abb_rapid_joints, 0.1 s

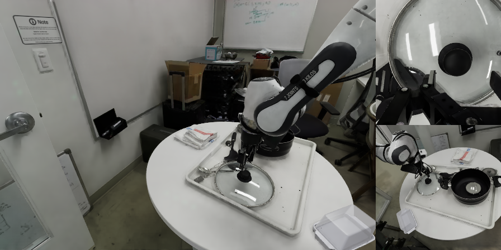R joints 5 52 -2 -99 5 152 -2, 646 31 112, 0 0 -100, -4 100 0, 72. Camera 411 603 593, 62 -63 -46, -72 -70 -1
MoveAbsJ [5.0,52.0,-2.3,-99.4,5.2,151.7,-2.1], vmax, fine, tool0;
g_MoveTo 72.3;

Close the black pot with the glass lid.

MoveAbsJ [6.1,52.6,-3.2,-99.7,4.5,153.3,-1.3], vmax, fine, tool0;
g_MoveTo 71.9;
